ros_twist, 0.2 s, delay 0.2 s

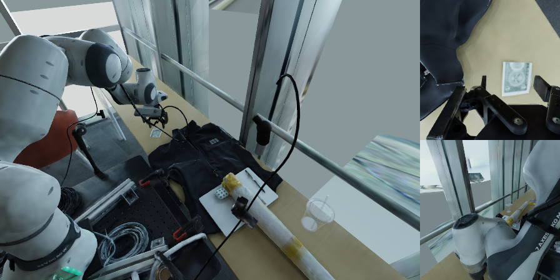R 477 500 74, 0 0 -100, -76 65 0, 74. Camera 210 -383 804, 43 58 -69, 81 -59 0

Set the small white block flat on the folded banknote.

twist: {linear: {x: 0.007, y: -0.095, z: 0.024}, angular: {x: 0.03, y: -0.01, z: -0.12}}
gripper: {position: 0.074}
